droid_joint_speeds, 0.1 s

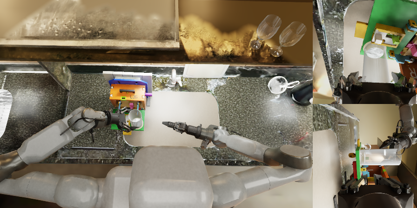R joints 9 16 -95 108 -49 16 49, 326 -58 136, 25 97 0, 0 0 100, 18. L joints -27 -8 69 -131 122 -31 -32, 330 84 182, 17 -69 -71, 97 23 0, 80. Camera 50 -5 1217, 33 -1 -94, 1 -100 1

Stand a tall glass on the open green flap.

[0.00, 0.00, 0.00, 0.00, 0.00, 0.00, 0.00, 0.80, -0.16, 0.30, -0.12, -0.03, 0.04, -0.05, -0.42, 0.10]
